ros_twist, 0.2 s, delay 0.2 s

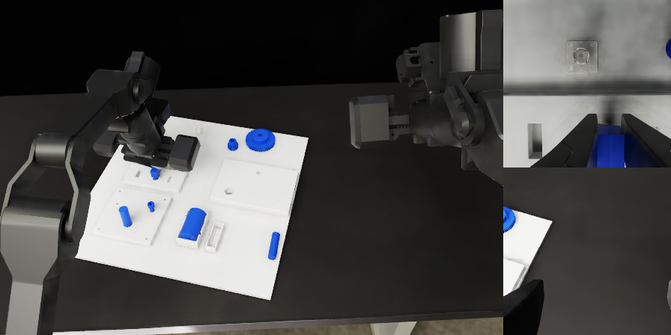R 356 -255 284, 77 -1 -64, 0 -100 2, 58. L 530 130 39, 26 -9 -96, -32 -95 0, 10. Camera -120 -10 716, 68 -5 -73, -8 -100 -1

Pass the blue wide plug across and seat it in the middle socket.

right_twist: {linear: {x: 0.000, y: 0.000, z: -0.002}, angular: {x: 0.00, y: 0.00, z: 0.00}}
right_gripper: {position: 0.059}
left_twist: {linear: {x: 0.002, y: 0.001, z: -0.012}, angular: {x: 0.00, y: 0.00, z: 0.00}}
left_gripper: {position: 0.007}
